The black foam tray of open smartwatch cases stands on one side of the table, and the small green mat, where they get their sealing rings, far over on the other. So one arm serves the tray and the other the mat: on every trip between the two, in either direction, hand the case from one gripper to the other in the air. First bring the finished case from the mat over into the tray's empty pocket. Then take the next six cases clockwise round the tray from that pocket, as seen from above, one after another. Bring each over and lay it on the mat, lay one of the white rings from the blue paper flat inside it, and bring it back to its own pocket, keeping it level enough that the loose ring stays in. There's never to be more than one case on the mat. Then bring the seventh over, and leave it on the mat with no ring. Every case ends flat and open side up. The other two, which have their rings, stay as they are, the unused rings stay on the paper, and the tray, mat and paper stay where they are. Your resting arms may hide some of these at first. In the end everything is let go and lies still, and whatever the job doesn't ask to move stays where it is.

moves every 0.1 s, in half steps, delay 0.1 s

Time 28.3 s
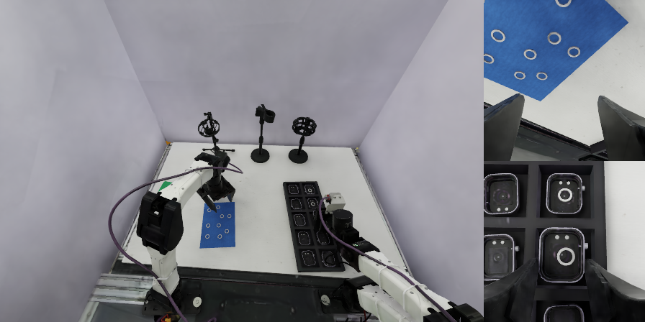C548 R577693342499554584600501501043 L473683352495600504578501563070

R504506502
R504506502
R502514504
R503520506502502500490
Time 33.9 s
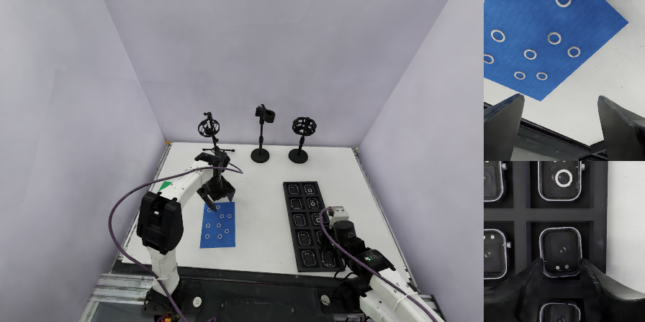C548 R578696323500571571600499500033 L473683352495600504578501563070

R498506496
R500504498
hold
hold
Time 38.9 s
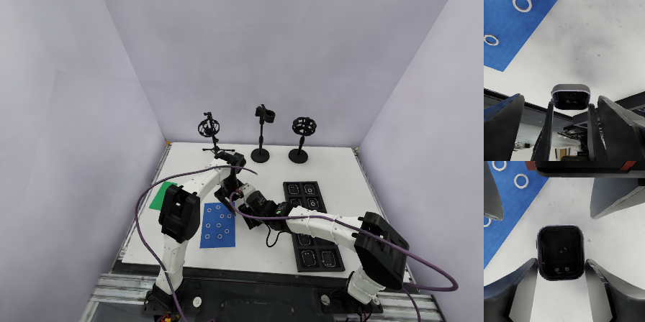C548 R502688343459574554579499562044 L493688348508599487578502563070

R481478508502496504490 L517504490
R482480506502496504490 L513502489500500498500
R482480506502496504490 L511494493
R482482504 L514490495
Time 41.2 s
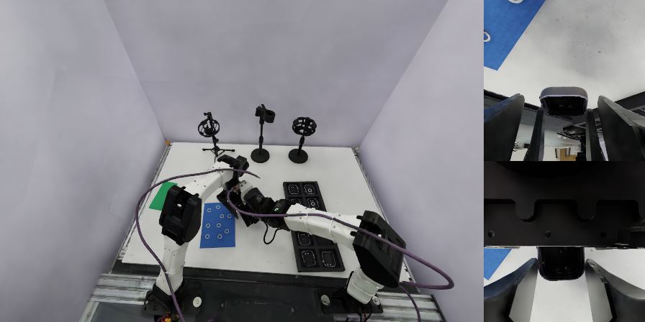C548 R499685344456572554578500563043 L496689347509599487578501563067

L504502504500500500460
L505502506500500500460
L505502506500500500460
L502502504500500502460
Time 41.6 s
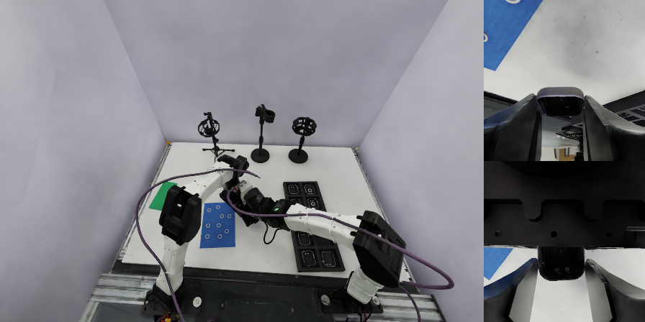C548 R499685344456572553577500563043 L496689347510599488578500563044

L502502504500500502460
L500502504500500502460
R502500500500502500521 L502502504
R502500500500502500521 L500502504
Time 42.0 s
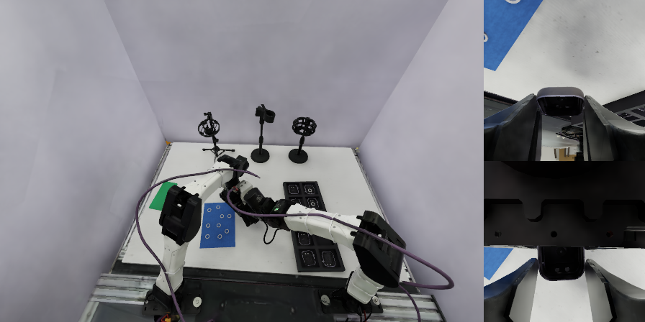C548 R499685344456572553577500563043 L496689347510599488578500563044

R502500500500502500520 L500502504
R502498502 L500506500
R518492482 L478510506494512505490
R534484461498500496500 L459510516494524505490
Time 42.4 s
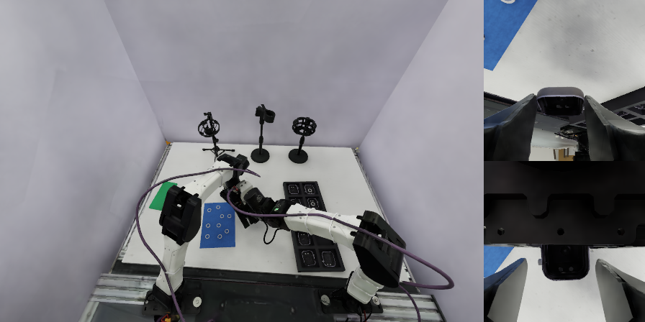C548 R499685344456572554578500563063 L497688348510599488578499563044

R567476445498496496500 L419508532494552503490
R587458441500492500500 L379504540496574500490
R598458450502492504500 L339504543498592500490
R599468462500492504500 L317506538496602502490
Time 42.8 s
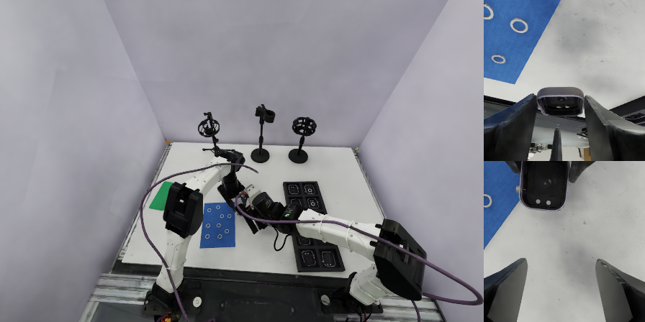C548 R511682336457573553577499564063 L485689355508599485590499543044

R587482482500498504500 L320506531496610502490
R569492489498502502500 L328506530498616502490
R537498490 L338508534498618500490
R515500491 L345506535498618500490
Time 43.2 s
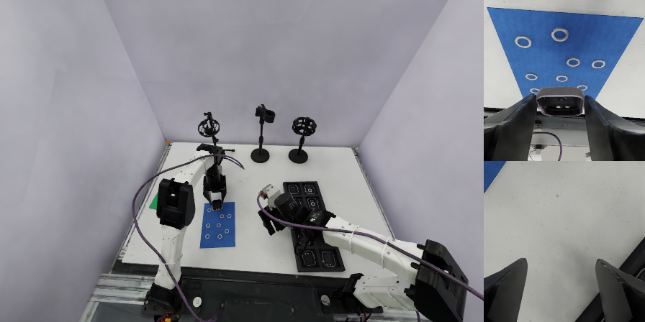C548 R523679335458571556579499561063 L461690360500599484600500497044

R503500492498494500500 L347506541500616500490
R501502492498494500500 L347508543500616502490
R501502492498494500500 L346508547500616502490
R501502492498494500500 L346512551502614502490
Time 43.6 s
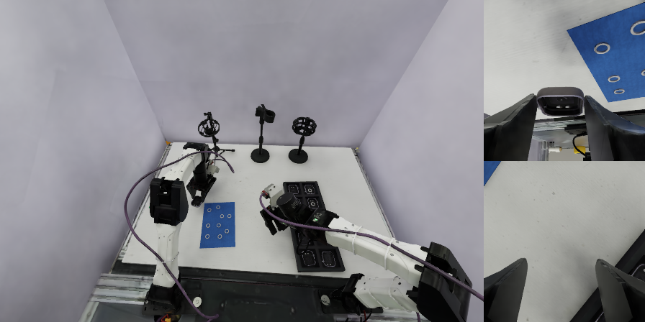C548 R524679335458571556579499561063 L441691366493599486586500450044

R501500492 L340512549500614502490
R502498496 L336512548500614504490
L336508552504604504490
L339504556508594503490
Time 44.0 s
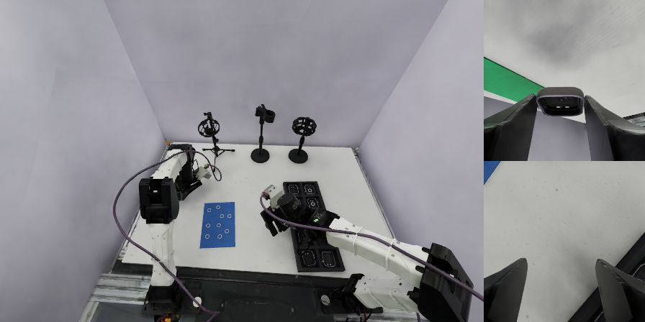C548 R524679334456572554578500563063 L418695372488599489554497416044

L364512551512562503490
L388524545515532505490
L434540524508516503490
L467556507502510502490
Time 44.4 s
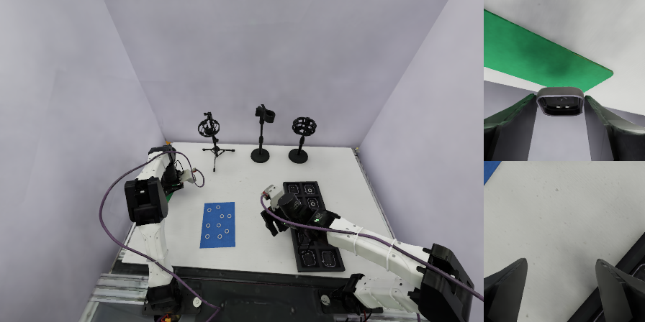C548 R524679334456572554577500563063 L400696378486599497536502407044

L487558493496508500490
L493552487492506501490
L491536491494504501490
L491526491
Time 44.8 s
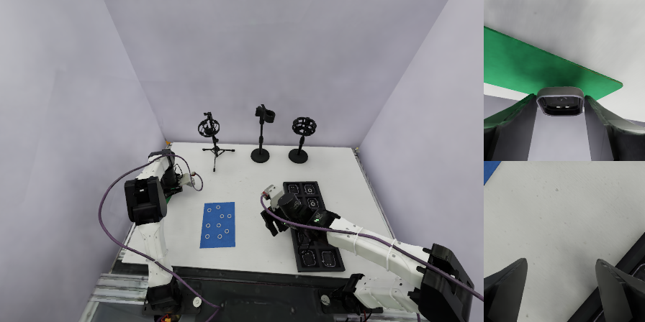C548 R524679334456572554577500563063 L400702377486599495534500406044

L491520491
L491516491
L491512493
L491512495
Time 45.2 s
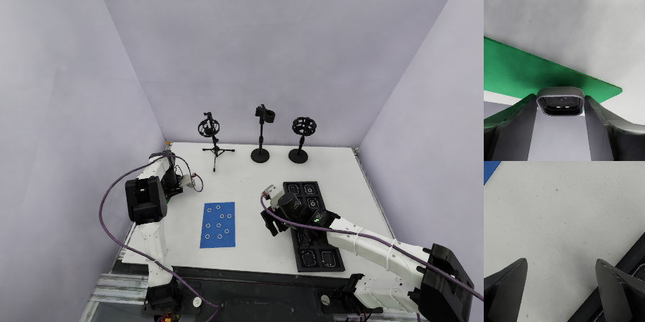C548 R524679334456572554577500563063 L400703376486599494534499406044

L491512493
L491510493
L491508495
L492500499
L492498501
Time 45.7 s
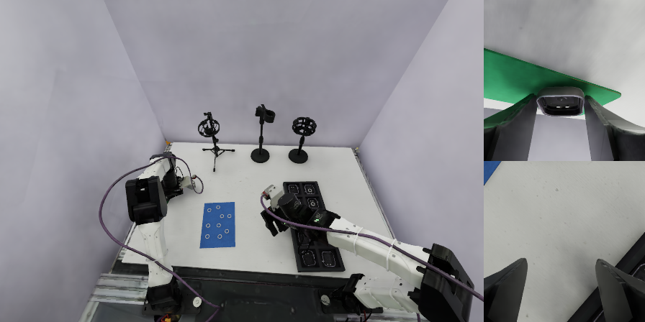C548 R524679334456572554577500563063 L400705375486599493532498405044

L492498501
L494496499
L494498499
L494498499
L494498499
L494498499
L494486503502500500517
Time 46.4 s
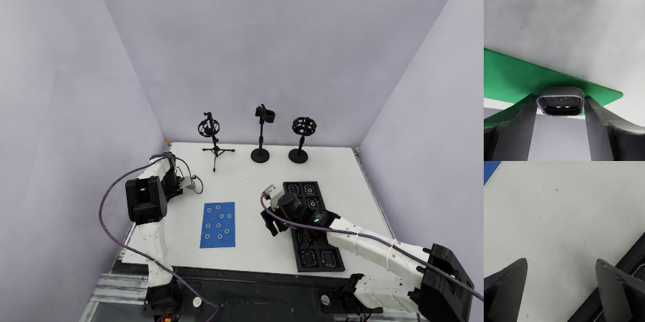C548 R524679334456572554577500563063 L400705376486599493532498405044

L494474505504498500517
L494474505504498502517
L503474508
L513476513
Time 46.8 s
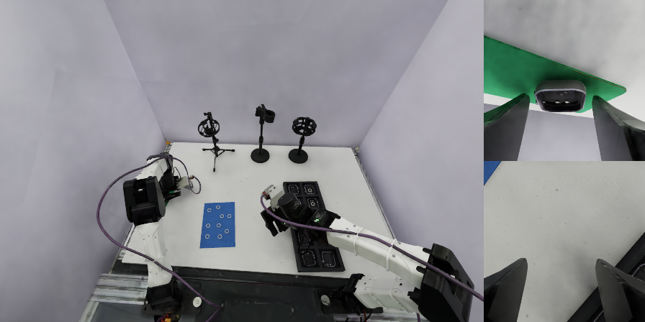C548 R524679334456572554577500563063 L397705375485599493534499406060

L517476514506504499500
L519466510504504498500
L521456506502504498500
L519442506
L518432504
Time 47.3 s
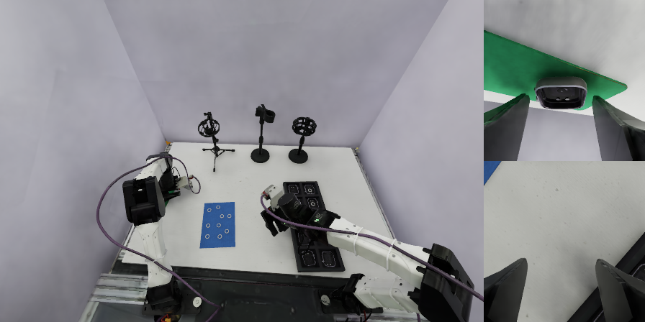C548 R524679334456572554577500563063 L397703375485599493534499406060

L537422505504496496500
L555420505508488495500
L611440501515476485467
L662462497522464474467
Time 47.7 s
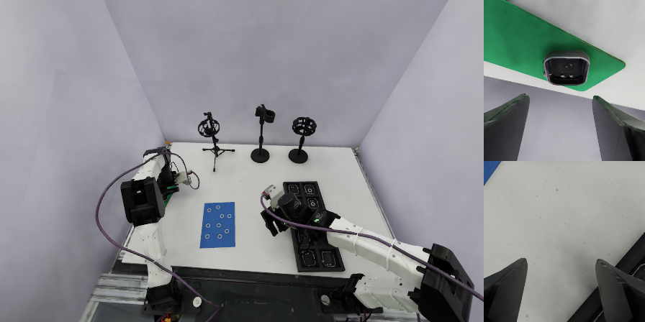C548 R524679334456572554577500563063 L398695376484599496538502407052

L710478490528452457476
L730490486533442443500
L722494485536436438500
L711492484536436438500
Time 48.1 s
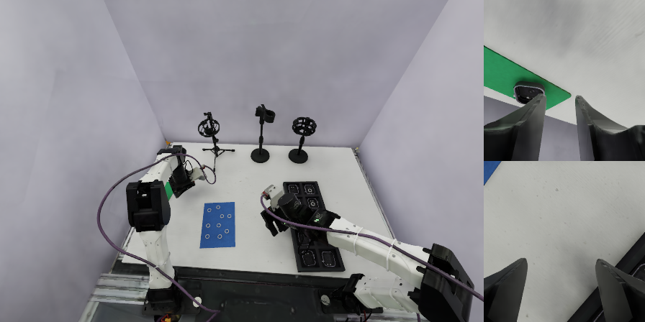C548 R524679334456572554577500563063 L426693371501600505556504417027

L692488486535448446500
L678486489534460453500
L642502492527478465500
L610520494520492476500
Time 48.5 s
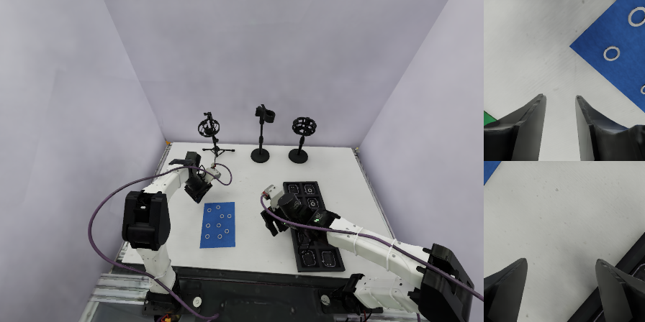C548 R524679334456572554577500563063 L449693364515597521571504430027

L572534493510498483500
L547540491501500488500
L534530495499500490500
L532522499499500490500
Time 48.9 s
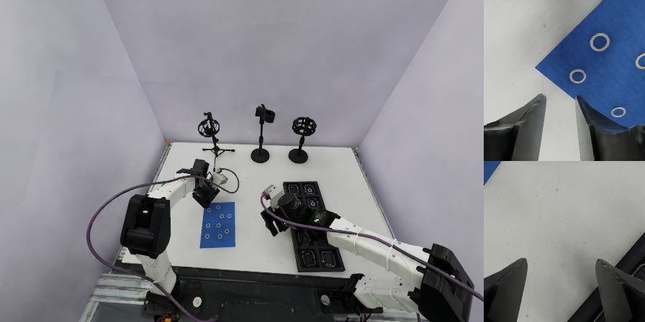C548 R524679334456572554577500563063 L453698361517596522572503431027

L530520499499500490500
L530522495497502490500
L530518495497502492500
L530516495495502492500
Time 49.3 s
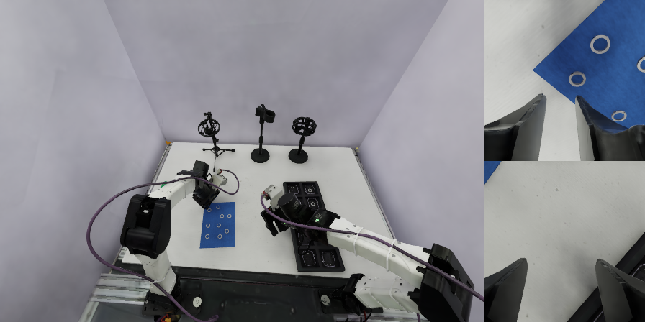C548 R524679334456572554577500563063 L453700361517596523572503431027

L530514497495502492500
L530512497495502492500
L530512497497502492500
L530512497495502492500
L530512497495502492500
L528512497495502492500
L520510500497500492500
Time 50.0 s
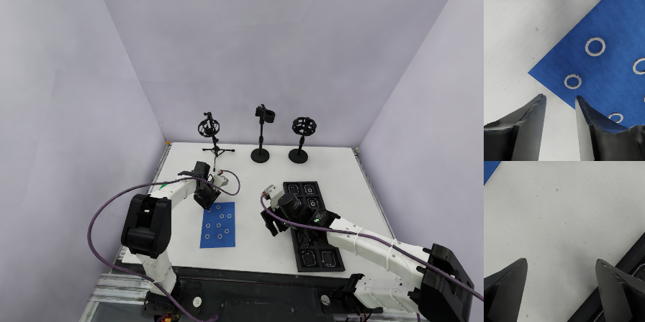C548 R524679334456572554577500563063 L455701360519596521572501431027

L512502503
L505498506
L500496504
L498498504
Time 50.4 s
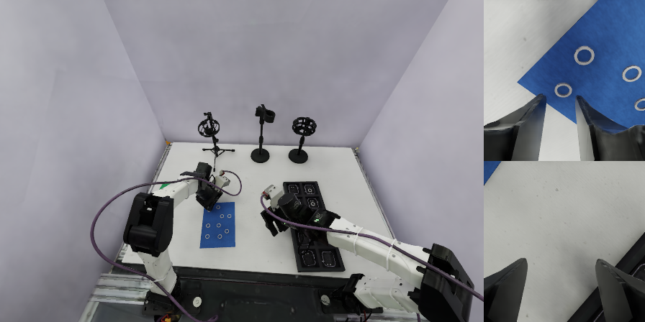C548 R524679334456572554577500563063 L457702360521596520572499431027

L498498502
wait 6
L502506504504502502500
L505514506506502499500
L504520502504500500500
L501526494
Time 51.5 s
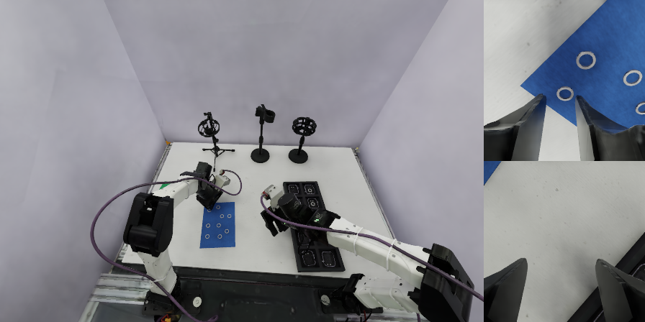C548 R524679334456572554577500563063 L458702362522595523572500431027

L499526486496500502500
L498524484494500503500
L498520484494500503500
L498520484494500503500
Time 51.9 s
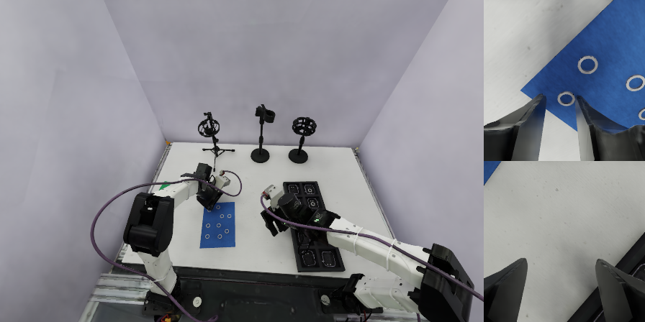C548 R524679334456572554577500563063 L458703362522595524572500431027

L498518484494500503500
L498518484494500503500
L498518484494500503500
L498518484494500503500
L499516486494500503500
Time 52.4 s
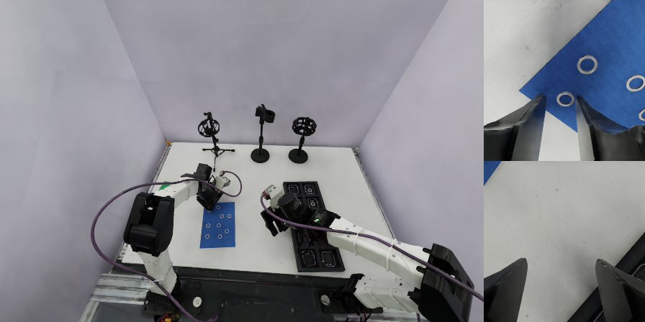C548 R524679334456572554577500563063 L458704361522595522572500431027

L499510492
hold
hold
hold
L498502498498500502483
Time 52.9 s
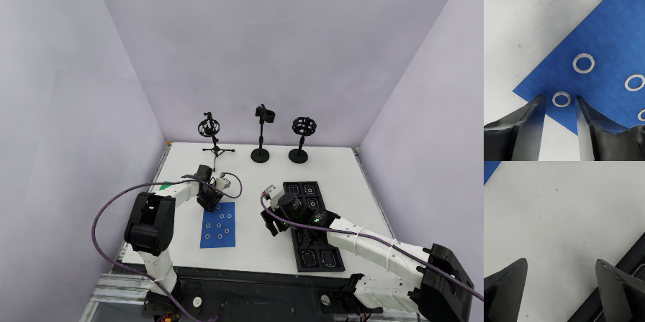C548 R524679334456572554577500563063 L458705360522595521572499431027

L500502498498500502483
L498502498498500502487
L498502498498500502495
L498502498498500502495
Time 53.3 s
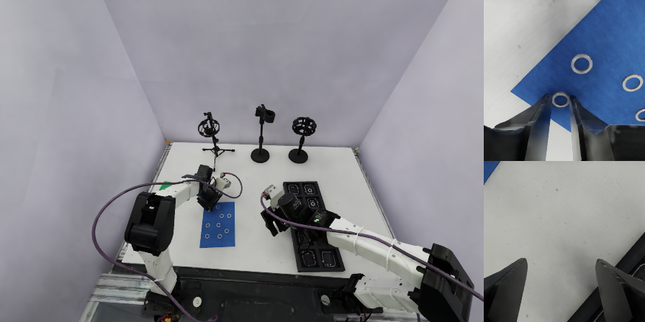C548 R524679334456572554577500563063 L458705360521595522572500431016

L498502498498500502495
L498478496498500500505
L497454494
L494430484494514503500
L492408475492528503500
L455404492500544498500
L420412502504556496500
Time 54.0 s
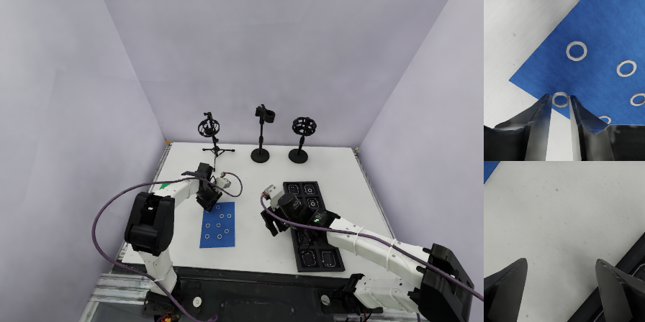C548 R524679334456572554577500563063 L457700358520597515567498426016

L378430510503558492500
L351442516501556492500
L347452517499556490500
L353464514495556490500
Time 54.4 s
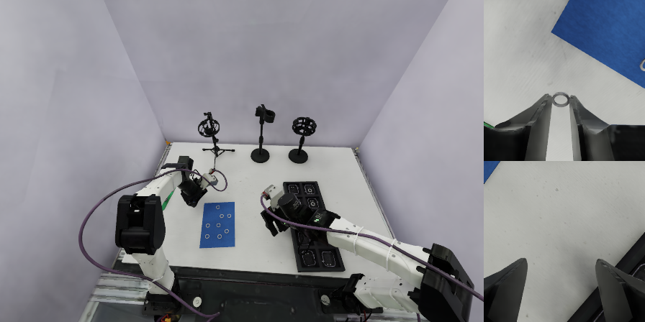C548 R524679334456572554577500563063 L435692362524596512552498414016

L359470514493552489500
L361466515493546489500
L365462539505536491500
L371464559516528496500
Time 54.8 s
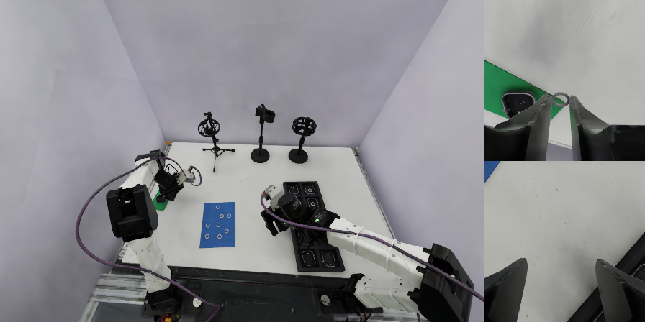C548 R524679334456572554577500563063 L410691370526596507537497407016

L402486546512516497500
L431506531508506495500
L469518507501504492500
L488520499501504492500
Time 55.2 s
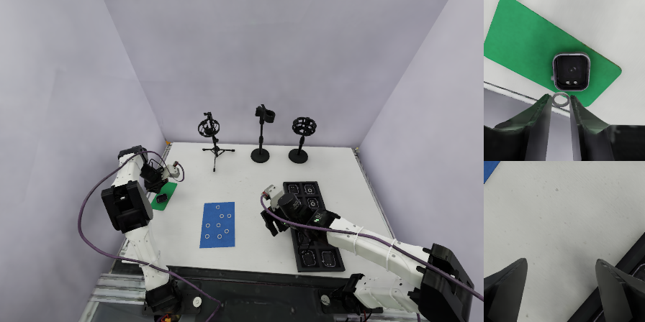C548 R524679334456572554577500563063 L397693377525596510534501406016

L496510496501504494500
L499504494503502494500
L501506490501502492500
L501504488499502492500
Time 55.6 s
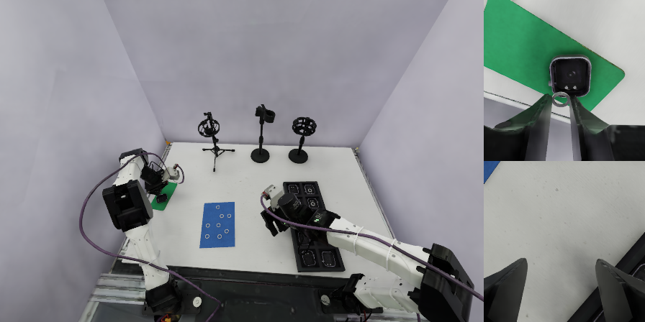C548 R524679334456572554577500563063 L397697376526596508533499406016

L501496492501502492500
L499494492501502492500
L499494492501502492500
L499494492501502492500
L501494492501502492500
L499494492501502492500
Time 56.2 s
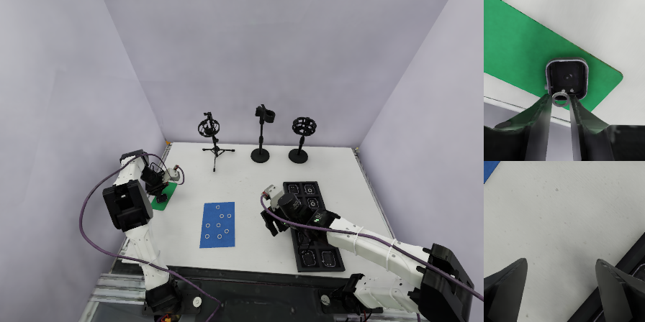C548 R524679334456572554577500563063 L397697376526596508533499405016

L499494492501500494500
L499494494
L501494494
L504494498
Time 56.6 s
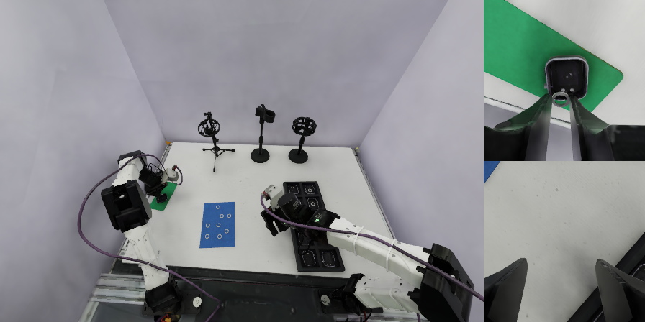C548 R524679334456572554577500563063 L396697376529595509533499405016

L504492498
L502492498
L502494498
L502492498
L502494498
L500494498
L500494500
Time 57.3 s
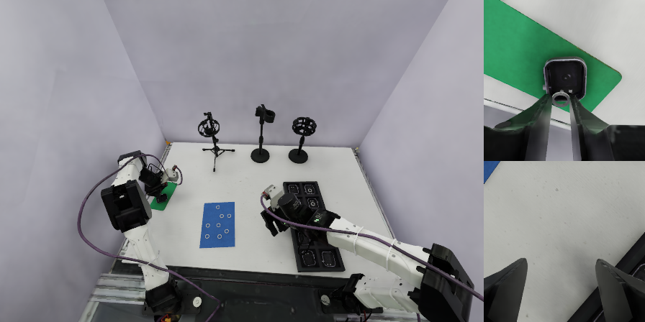C548 R524679334456572554577500563063 L397697375529595509532499405016

L500492500
L500492502
L500492502
L500492502
L498494502
L500496502
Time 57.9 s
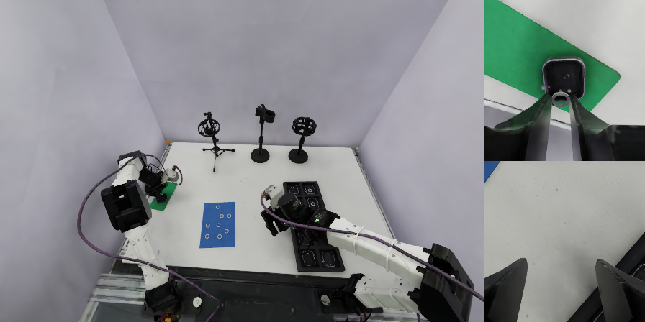C548 R524679334456572554577500563063 L397697375529595509532499405016

L500498502
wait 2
L499512508504494502500
L499524514506486503500
L501532510506490503500
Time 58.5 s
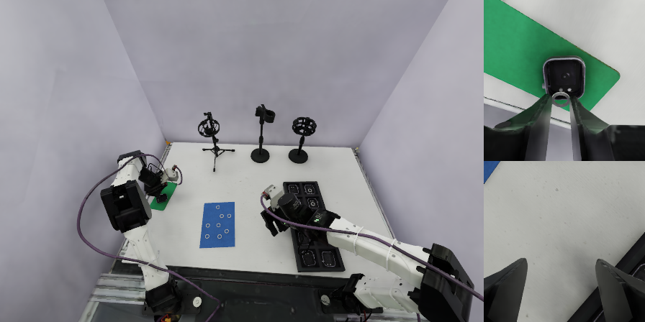C548 R524679334456572554577500563063 L397697374529595509534498406016

L501532508504494502500
L499526510
L499522508
L501520506502500502500
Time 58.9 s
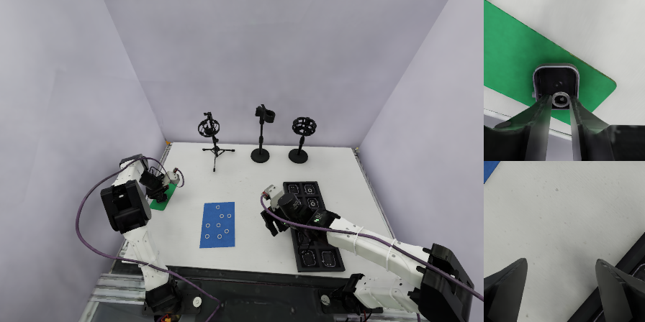C548 R524679334456572554577500563063 L397701373529595509536498407016

L501514506
L499508510
L499506508
L501506508
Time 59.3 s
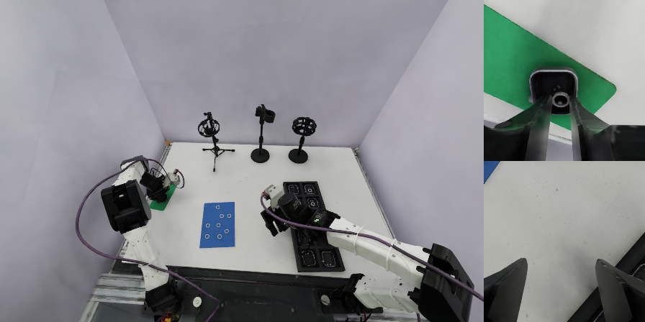C548 R524679334456572554577500563063 L398703373529595509536498407016

L501506508
L501506508502500502514
L501504508502500502507
L501500506500498502505
hold
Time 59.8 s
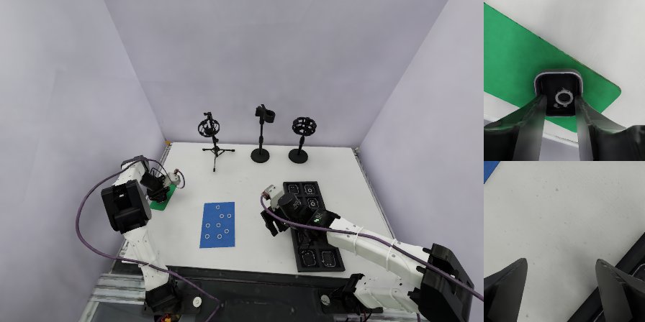C548 R524679334456572554577500563063 L397703374529595511536500407024

L500474500500498500500
L498446500
L494438505504500502500
L493432509506500503500
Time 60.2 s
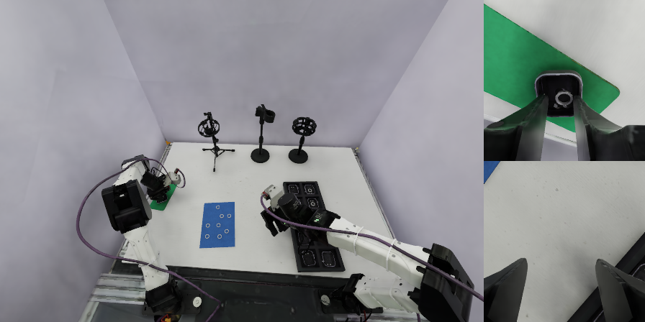C548 R524679334456572554577500563063 L398700375528595511536500407024

L469446495488490545540
L444460483468478587540
L483486492464490588534
L528506503467502571507
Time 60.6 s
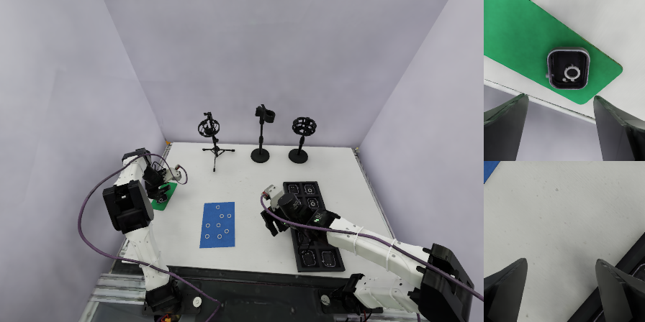C548 R524679334456572554577500563063 L396693376503600506539504408064

L524536504476504542500
L500560502484498526500
L477568492487494513500
L466570483487492509500
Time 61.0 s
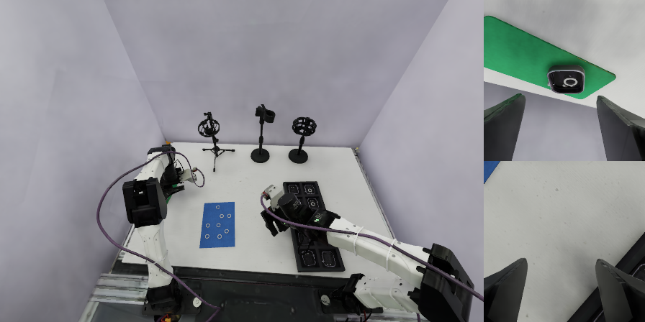C548 R524679334456572554577500563063 L404696378488599499534504406068

L472560483488494505500
L476552482488496503500
L478542484488496503500
L479534488490496503500
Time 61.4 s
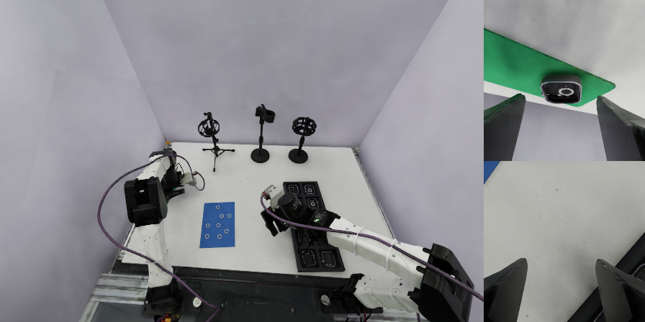C548 R524679334456572554577500563063 L403700376487599497534502406068

L479532488490496503500
L479532490490496503500
L479532490490496503500
L479532490490496503500
L481526492492498503500
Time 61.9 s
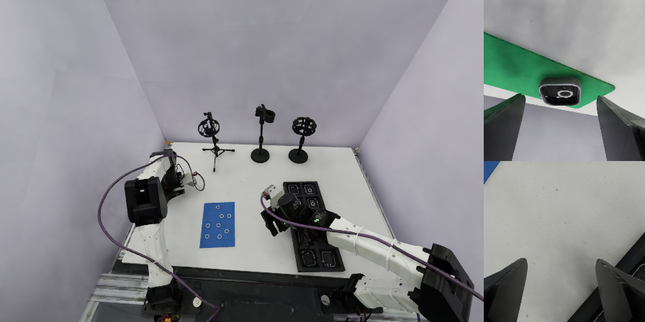C548 R524679334456572554577500563063 L402702375487599495535500406068

L485512495
L494498503
L498492504
L502494504
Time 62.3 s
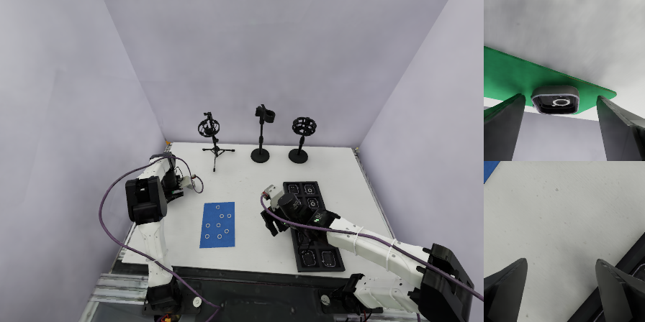C548 R524679334456572554577500563063 L400705374486599492536498407068

L502494504
L502494504
L502494504
L502494504
L502494502
L502494502
L502494502
L502494502
L502494502
L502494502
L502494502
L502494502
L500494502
L500494502
L498494504502500500485
L499496506502500500485
L499498506502500500460
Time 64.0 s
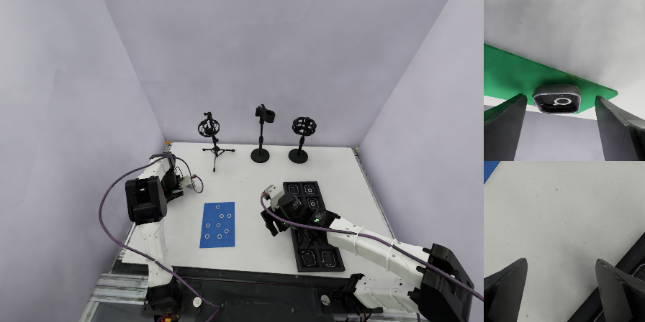C548 R524679334456572554577500563063 L400704375485599492536498407054

L499498506502500500460
L499498506502498500460
L498498504500498500460
L498498504500498500460
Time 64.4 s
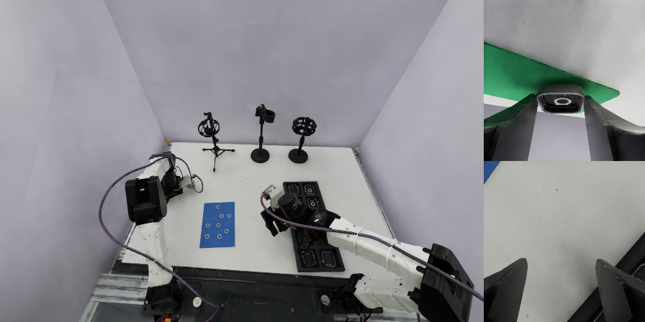C548 R524679334456572554577500563063 L400704375485599494536499407043

L500500502500498500460
L501476494
L503452488
L516432478496476500490
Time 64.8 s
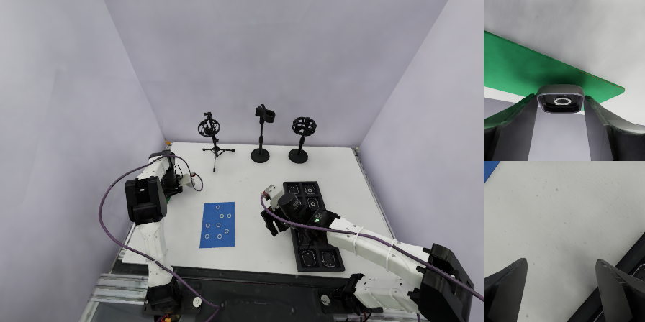C548 R524679334456572554577500563063 L399701377485599495536501407043

L531424467496454498490
L578442454496424498490
L621464444494406499490
L659488439492396497490
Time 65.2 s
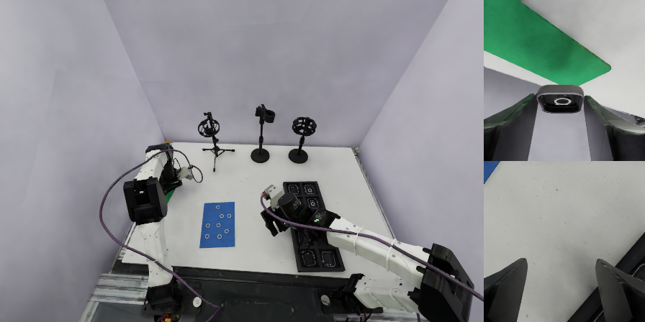C548 R524679334456572554577500563063 L405692375485599493558503418043

L673500437491390495490
L663504444494386497490
L650506450496382496490
L644504456496382496490
